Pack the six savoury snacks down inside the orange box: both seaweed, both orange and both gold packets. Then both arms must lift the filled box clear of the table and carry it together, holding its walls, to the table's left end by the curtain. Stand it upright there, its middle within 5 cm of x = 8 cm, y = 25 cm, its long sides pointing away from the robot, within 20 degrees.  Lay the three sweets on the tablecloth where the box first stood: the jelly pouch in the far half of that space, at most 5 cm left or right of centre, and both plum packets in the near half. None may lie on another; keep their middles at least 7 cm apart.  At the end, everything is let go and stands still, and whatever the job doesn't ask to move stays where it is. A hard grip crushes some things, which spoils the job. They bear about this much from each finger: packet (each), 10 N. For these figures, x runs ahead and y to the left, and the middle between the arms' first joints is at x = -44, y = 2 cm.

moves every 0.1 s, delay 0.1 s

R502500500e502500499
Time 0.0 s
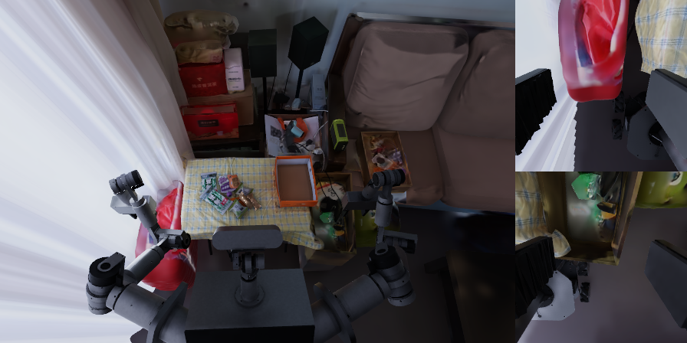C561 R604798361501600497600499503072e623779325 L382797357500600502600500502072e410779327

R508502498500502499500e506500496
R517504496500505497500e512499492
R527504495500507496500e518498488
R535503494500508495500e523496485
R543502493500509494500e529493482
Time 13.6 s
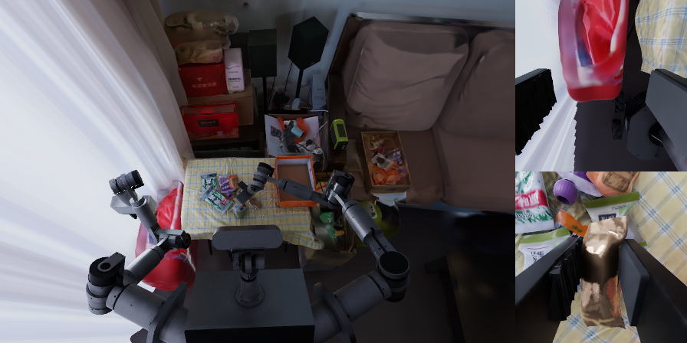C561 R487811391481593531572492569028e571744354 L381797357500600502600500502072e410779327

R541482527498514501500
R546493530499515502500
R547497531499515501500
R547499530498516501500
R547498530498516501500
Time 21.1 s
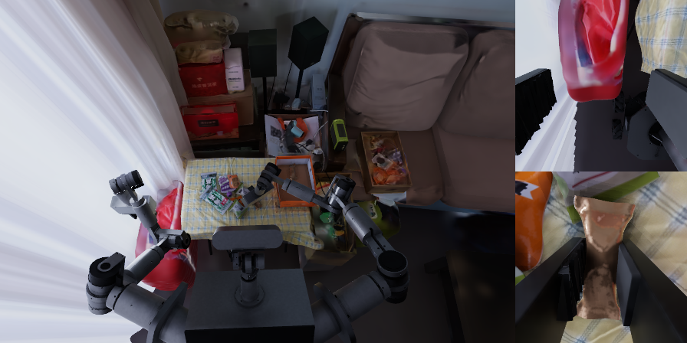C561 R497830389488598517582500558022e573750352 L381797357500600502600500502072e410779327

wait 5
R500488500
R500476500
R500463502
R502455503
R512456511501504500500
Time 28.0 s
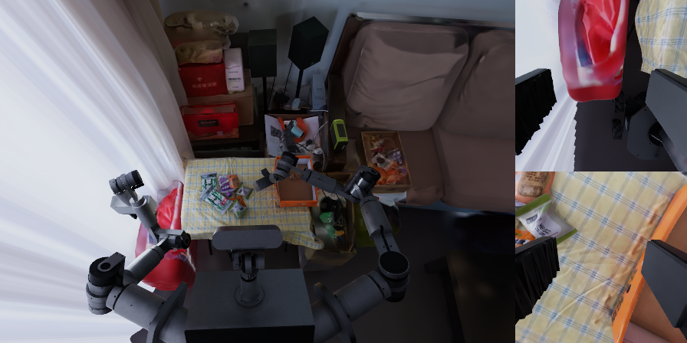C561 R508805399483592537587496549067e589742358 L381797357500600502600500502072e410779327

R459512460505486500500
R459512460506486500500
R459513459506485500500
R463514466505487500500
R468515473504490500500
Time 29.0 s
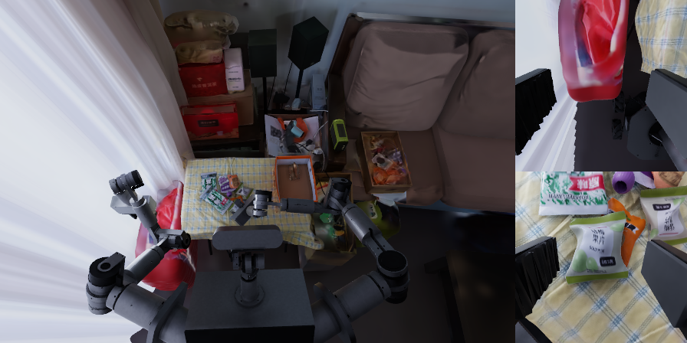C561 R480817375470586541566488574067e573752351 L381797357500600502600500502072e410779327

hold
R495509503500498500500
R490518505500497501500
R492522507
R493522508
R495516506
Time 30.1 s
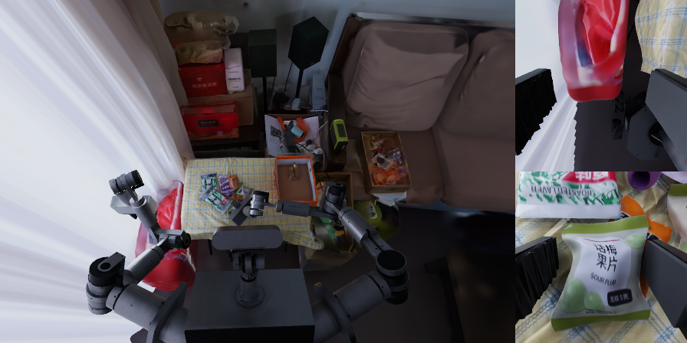C561 R475828378468586540564489576067e570755348 L381797357500600502600500502072e410779327

R500501500500500500481
R500501500500500500481
R500500500500500500493
hold
hold
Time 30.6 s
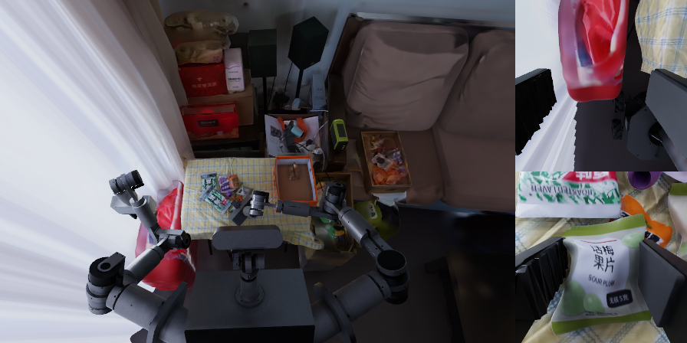C561 R475828378468586540564489576052e570755348 L381797357500600502600500502072e410779327

hold
R500500500500500500506
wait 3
R500487500
R499473500
R504465510501503500500
R511463519501508500500
R521478534500514500500
R527493544500518501500
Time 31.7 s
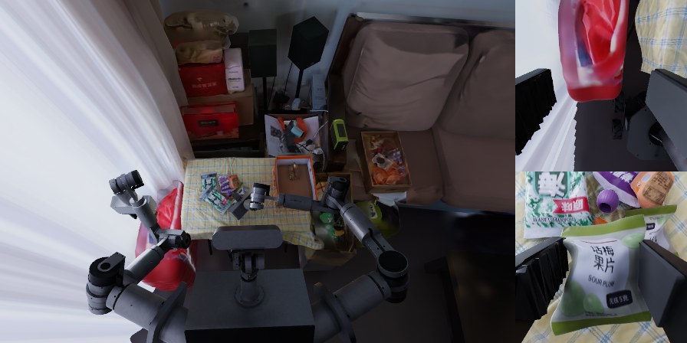C561 R478815384472586543570488570052e571749351 L381797357500600502600500502072e410779327

R531499547500520500500
R531500547500520500500
R530499547501520500500
R531500546500521500500
R529504544500519500500
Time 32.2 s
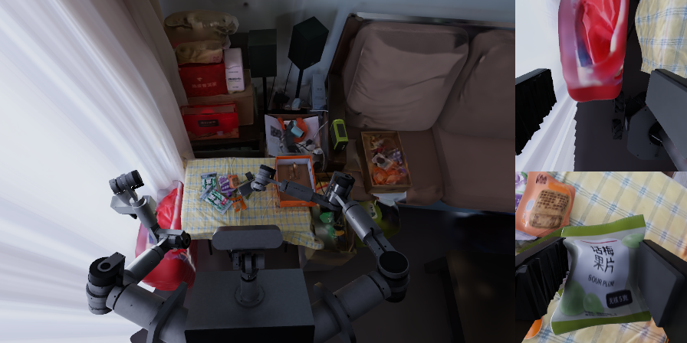C561 R494814409489586550591488540052e571746353 L381797357500600502600500502072e410779327

R527509541500518500500
R516518525500511500500
R506523509500504500500
R501515501
R501505499
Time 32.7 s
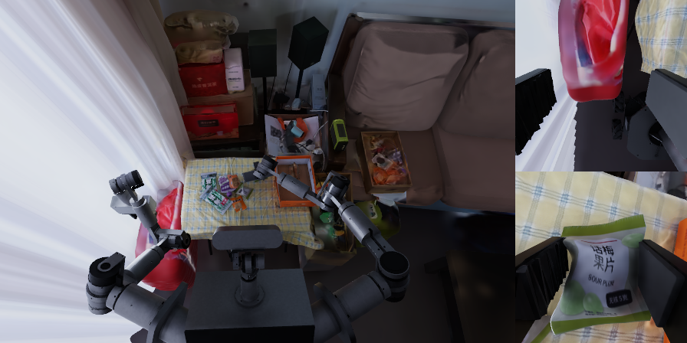C561 R503821423500586552597488520052e565745351 L381797357500600502600500502072e410779327

hold
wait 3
R501508501
R501517501499501501500
R501517500
R500513499
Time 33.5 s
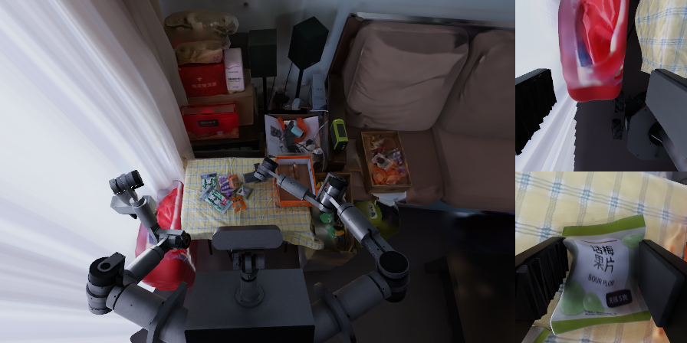C561 R503826424500586551598489519052e564746350 L381797357500600502600500502072e410779327

R500507499500500500514
R500502499500500500509
hold
hold
hold
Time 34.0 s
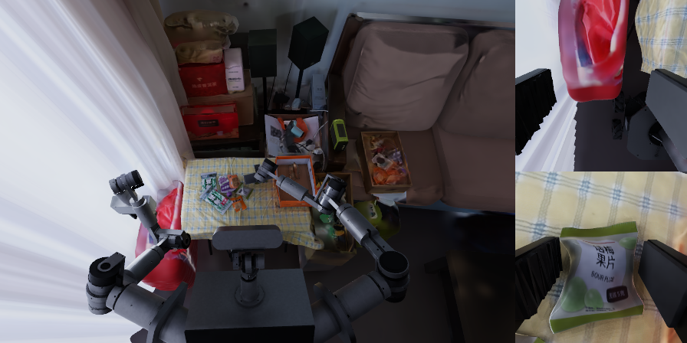C561 R503828424500586551598489519062e564747350 L381797357500600502600500502072e410779327

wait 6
R500488493
R500477486
R486472482502498506500
R472471478503496512500
R461479480504495517500
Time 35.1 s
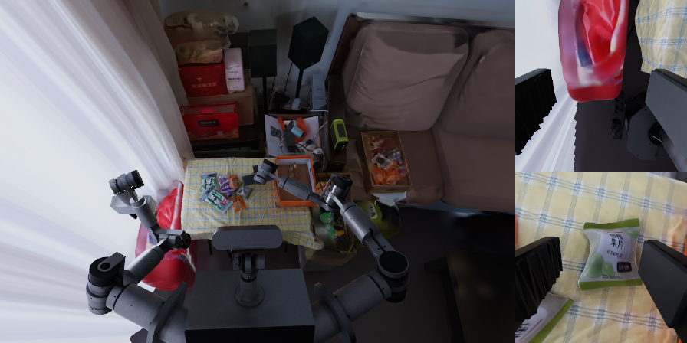C561 R498818417493585552598495520062e569748352 L381797357500600502600500502072e410779327

R454488483504495521500
R457495487503495519500
R461498491503496516500
R477506499501498509500
R491513506
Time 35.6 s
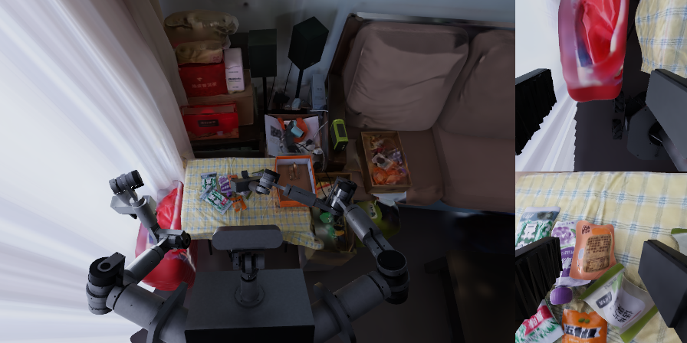C561 R477814409463575554592525529062e575754351 L381797357500600502600500502072e410779327

R496508505
R499502501
hold
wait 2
R494507506
R489514512
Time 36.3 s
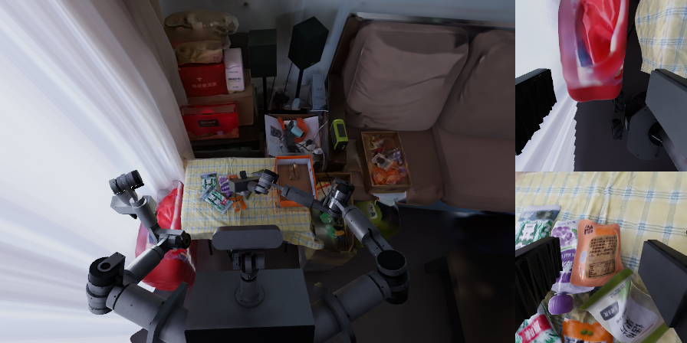C561 R475817412462575554592526529062e572755349 L381797357500600502600500502072e410779327

R489518513
R490520513
R493514510
R495509505
R497504502
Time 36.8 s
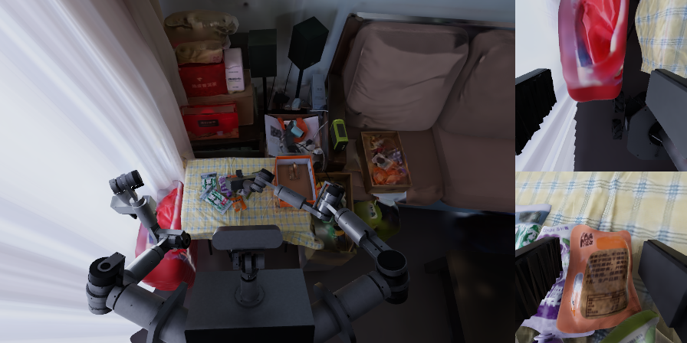C561 R471826418462575554592526529062e563754346 L381797357500600502600500502072e410779327

hold
hold
hold
R500500500500500499486
R500500500500500499486
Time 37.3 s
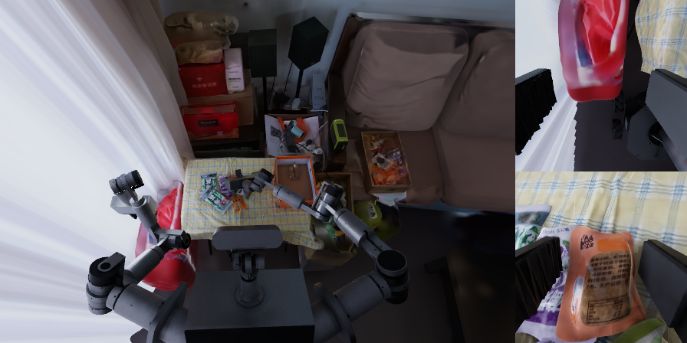C561 R470826418462575554592526530058e561754345 L381797357500600502600500502072e410779327

R499499500500500500494
hold
hold
hold
R500500500500500500506
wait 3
R500487500 L512500506
R501475500 L524499512
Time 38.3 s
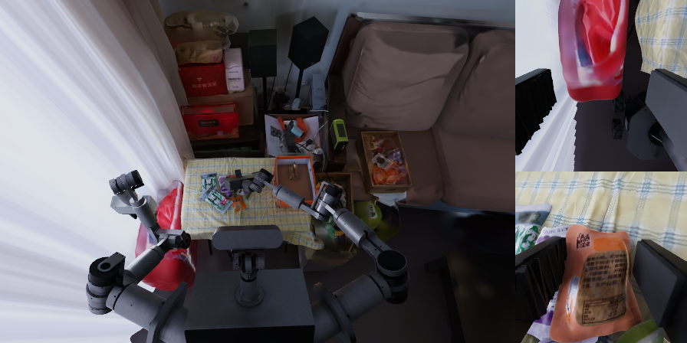C561 R470825418462576554592525529052e562753346 L382797357500600502600500502072e411778327

R505462500 L539498518
R511456500500501499500 L548497522
R525461499500503497500 L551497523
R538470496499504496500 L551498524
R548484495498504495500 L551500524501499500500
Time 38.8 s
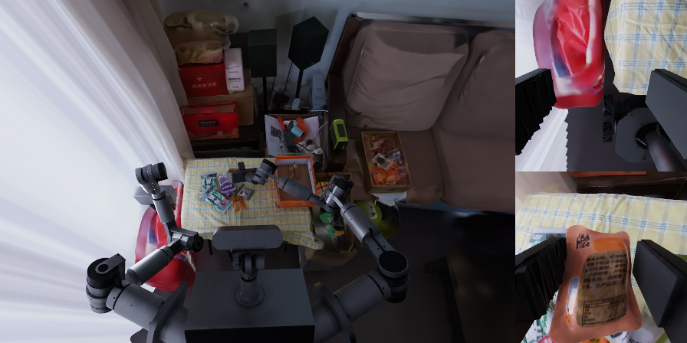C561 R477806417466577554594523526052e571748352 L403796369500600502600500503072e426773326

R552494494498504495500 L551502525502498500500
R554498494498505495500 L550506525504497500500
R554499494498505494500 L549508526505496500500e512496493
R554499494498505494500 L548512526505495500500e506499494
R554499493498505494500 L546515527506494500500
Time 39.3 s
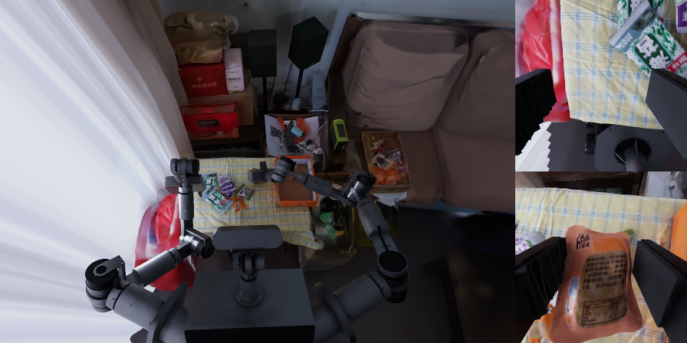C561 R505803414479582553598514517052e590746357 L429799384499600510599500510072e438768323

R554499493498505494500 L545518526507492500500
R554498493498505495500 L544519527508491500500
R553499493498505495500 L543519527508491501500
R551499494498505494500 L543519527508492501500
R540499495498504496500 L535520524507493501500
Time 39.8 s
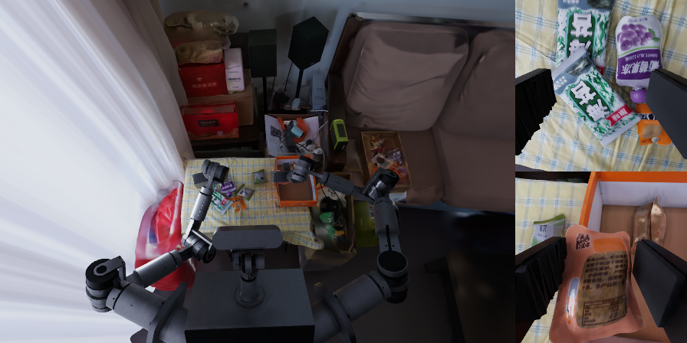C561 R533802411493585552600504507052e608742357 L452809401495597524596498527072e440767322

R529499496499503497500 L528520521506494501500
R515500498 L514519513503497501500e493498509
R504500500 L502516506e488502508
L496509504
L499503501
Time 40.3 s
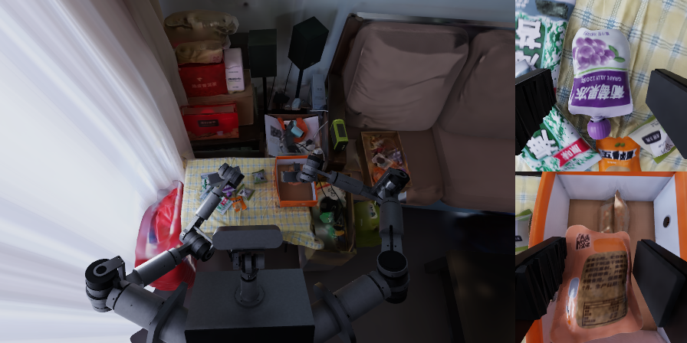C561 R544802410498586551600500504052e614740357 L462818408493595530594497533072e438765325

hold
hold
R500511500 L500510504
R500521500 L499519508
R501532499 L498523509
R500538498 L498523510
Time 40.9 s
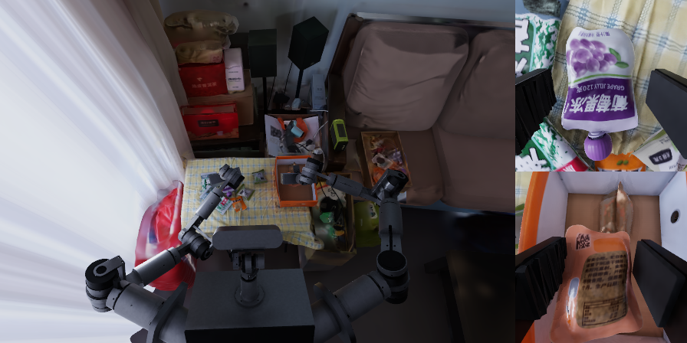C561 R543808410497586551600500504052e615743356 L462823411492595530595497532072e436766326

R501537498499499500500 L498516506e490500508
R500533498 L498510503e490501506
R501524499 L498505503
R501518499 L499502501
R500509499499500500514
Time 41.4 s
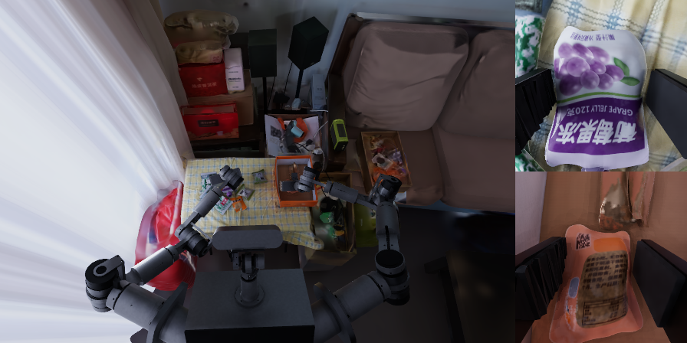C561 R543824410497586550600501505052e614750353 L462829414492595530594497533072e433765329

R500502499499500500509
hold
hold
hold
hold
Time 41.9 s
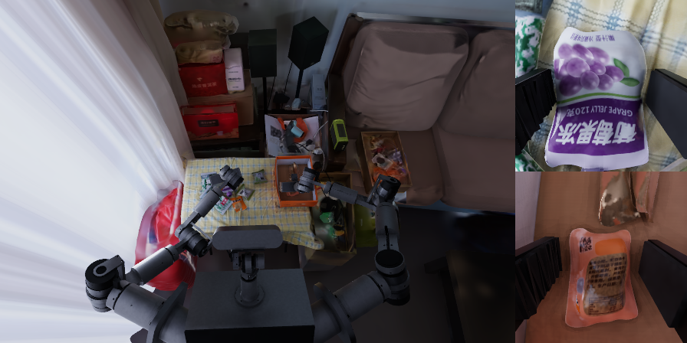C561 R543826409497587549600501505062e614750353 L462829414492595530594497533072e433765329

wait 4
R500487500 L500500500500500499489
R500473500 L500500500500500499489
R499457501 L500500499500500500493
R499448501499500502500 L500500500500500500493
R499458500493498510473 L500500500500500500493
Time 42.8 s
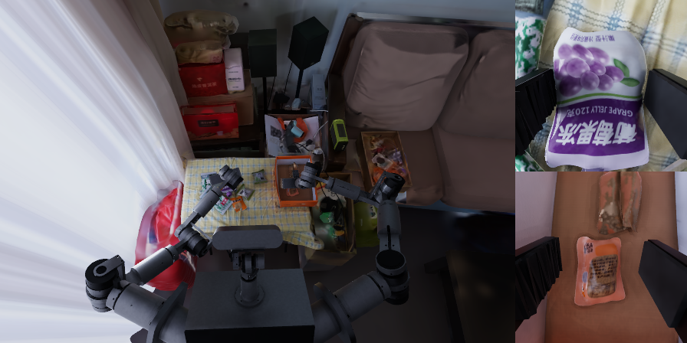C561 R544813409497588548600501505062e616745354 L461829414493595531594497533069e433765329

R500472498488496516473
R503483498486497517490 Le493501504
R503489496485497517500 Le492500505
R503492496485496518500
R503493496486497518500
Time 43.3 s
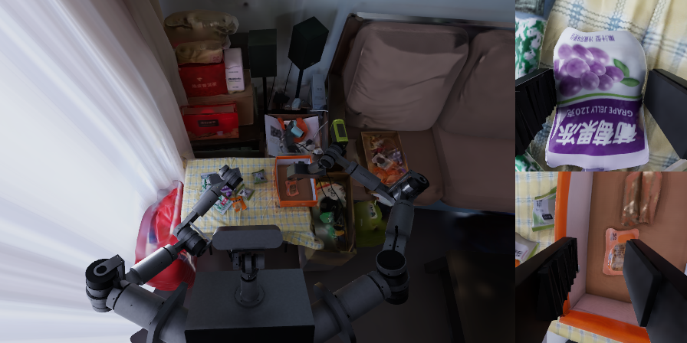C561 R543801406468592524595530510036e627738353 L461829414493595531594497533069e431765329

R503494496486497517500
R502495496486496516500
R501497497489498513500
R501498498491499509500
R501499498495499504500 Le493500504
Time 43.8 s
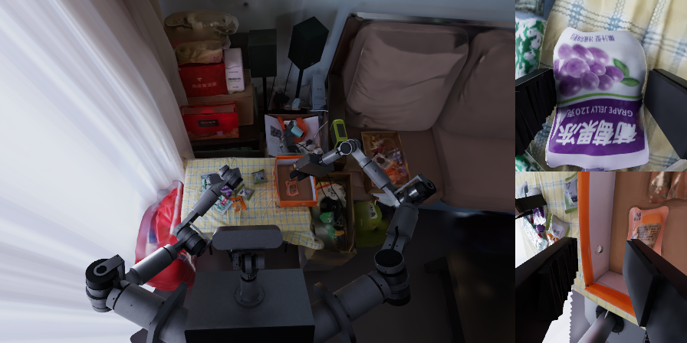C561 R544798405443582501582557504036e632740350 L461829414493595530595497532069e431765330

Le494500504
hold
hold
hold
hold
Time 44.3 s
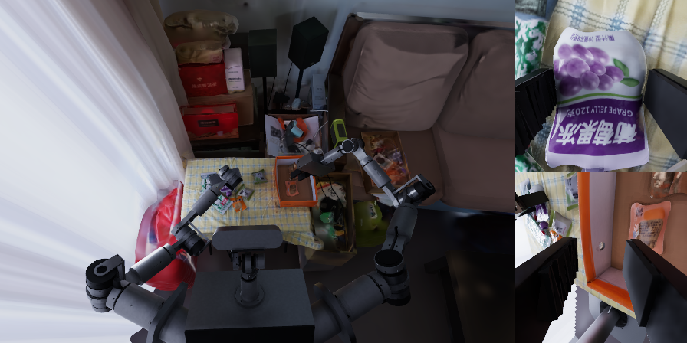C561 R544798405442581498581558503036e631741350 L461829414493595531594497533069e430765330

hold
hold
hold
L500487500
L500474500
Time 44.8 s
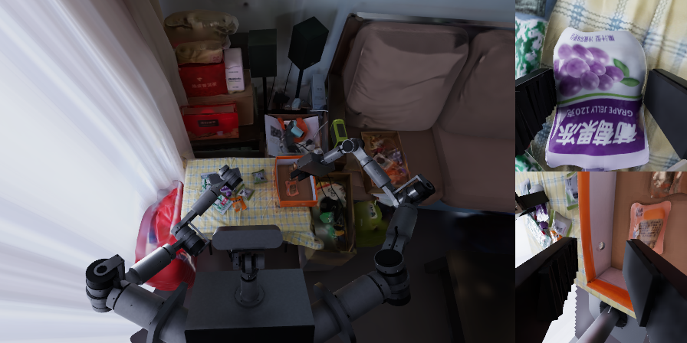C561 R544798405442581498581558503036e631741350 L461829413492595530594497533069e430765331

L504464497
L508458494500501500490
L521471480501505499490
L533486467501508499504e506509486
L537498458500509500500e507510483
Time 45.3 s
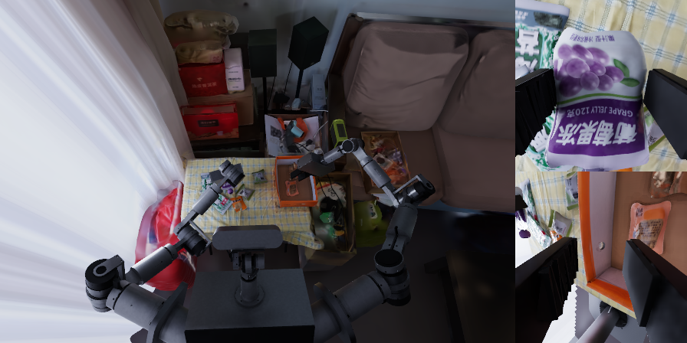C561 R544798405442581498581558503036e631741350 L467813407494595530596496529068e433764329

L537499460500509501490
L538500459500508500490
L538500458500508500490
L538500458500509500490e506503489
L538500459500509500490e501499497
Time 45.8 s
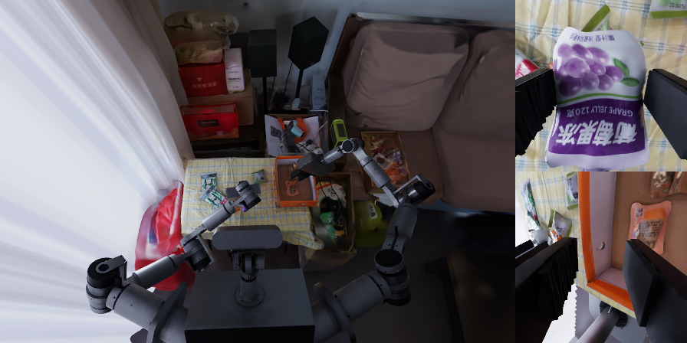C561 R544798405442581498581558503036e631741350 L488813386499595530599497514068e439767320

L532510465501508500490
L527519469501507500490
L515525481500504501490
L504526494e493503503
L501515498500500500504e494501505
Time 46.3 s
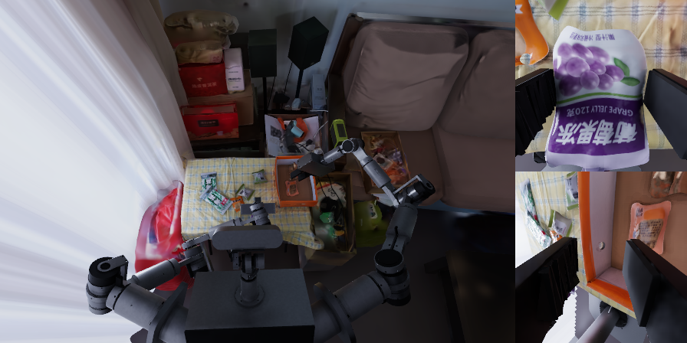C561 R544798405442581498581558503036e631741350 L502820371503595531600496503068e440768317

L498504501
L499500500500500500490
hold
hold
hold
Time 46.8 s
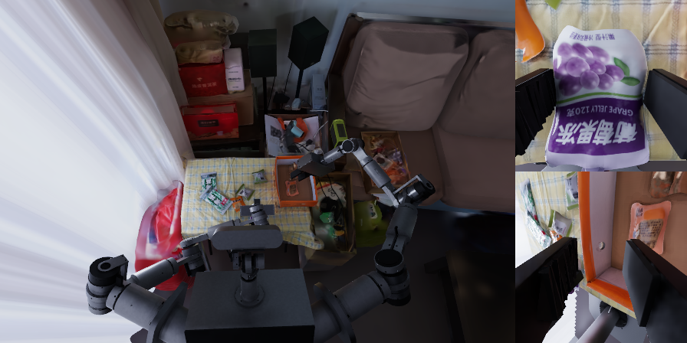C561 R544798405442581498581558503036e631741350 L501823371502595531600497503069e438769318

L500508500
L500517500500501501490
L499517500
L499512500e493498509
L499506500500500500514e493497510
L498502501
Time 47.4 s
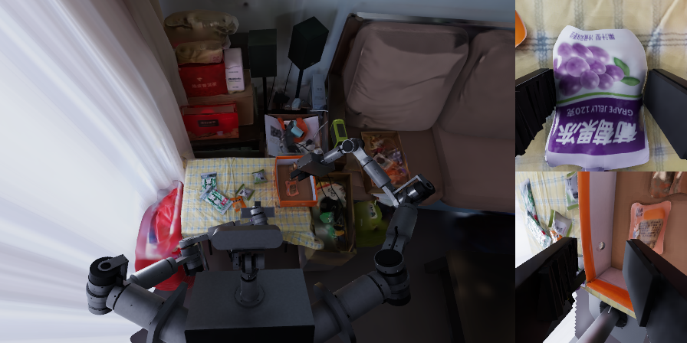C561 R544798405442581498581558503036e631741350 L502829371502595531600497502069e437769319

hold
hold
hold
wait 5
L499487496
L499475492
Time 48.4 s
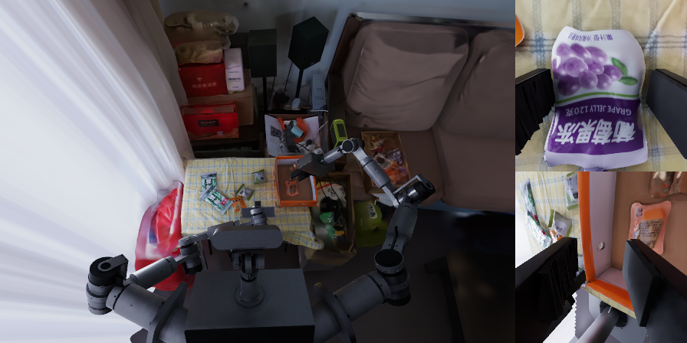C561 R544798405442581498581558503036e631741350 L501829371502595531600497503072e435769320

L488470496500494498500
L476469501500488497500e483500516
L464480509499483495500e474504517
L457490517500480495500
L453495518500478495500
